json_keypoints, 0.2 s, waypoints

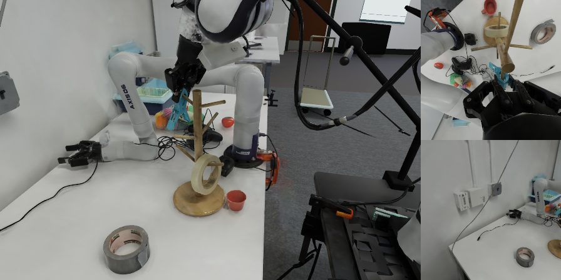R 595 -200 322, 32 -17 -93, 45 89 -1, 33. Camera 375 457 561, 18 -86 -48, -98 -21 0
{"arm": {"points": [556.5, -179.5, 433.8, 583.4, -223.4, 322.2, 607.1, -176.3, 321.9]}}

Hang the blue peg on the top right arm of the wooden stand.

{"arm": {"points": [556.6, -179.6, 433.7, 580.0, -230.3, 322.2, 610.6, -169.4, 321.8]}}
